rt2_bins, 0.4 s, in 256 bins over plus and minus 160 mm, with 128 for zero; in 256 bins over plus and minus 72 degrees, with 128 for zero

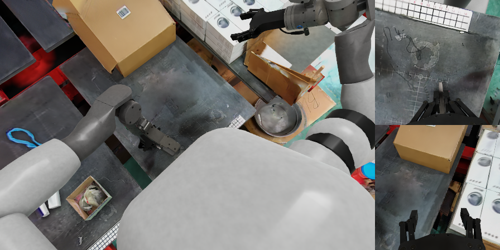R 361 -426 251, 73 33 -59, 41 -91 0, 72. L 319 -34 22, -23 -7 -97, -26 97 0, 8. Camera 95 23 816, 24 -22 -95, -68 -74 0

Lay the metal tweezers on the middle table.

0 128 128 128 128 128 128 0 128 128 127 128 128 128 187
